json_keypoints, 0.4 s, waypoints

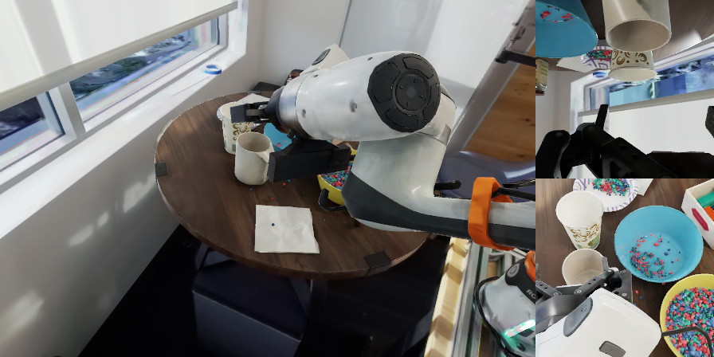R 596 157 194, 72 -43 -54, 53 85 4, 88. Camera 317 584 471, 38 -66 -65, -81 -57 12
{"arm": {"points": [509.6, 208.2, 258.7, 567.6, 110.8, 191.9, 625.0, 202.2, 195.9]}}

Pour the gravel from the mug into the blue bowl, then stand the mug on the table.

{"arm": {"points": [504.6, 198.9, 259.9, 560.4, 100.6, 192.5, 617.2, 192.4, 192.1]}}
